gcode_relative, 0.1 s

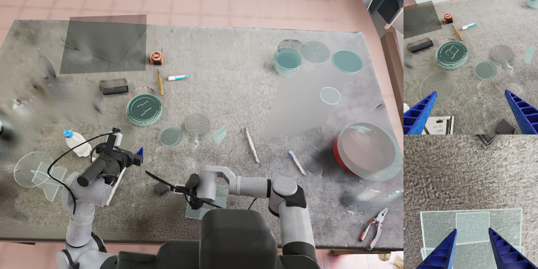R 309 75 30, 2 24 -97, 99 -10 0, 48. L 439 327 308, 80 -19 -57, -25 -97 -3, 103. Camera 31 58 1263, 44 -1 -90, 3 -100 2

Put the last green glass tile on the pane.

T1 G91 G1 X-0.4 Y0.4 Z-1.4 A0.0 B0.0 C0.0 S37.9
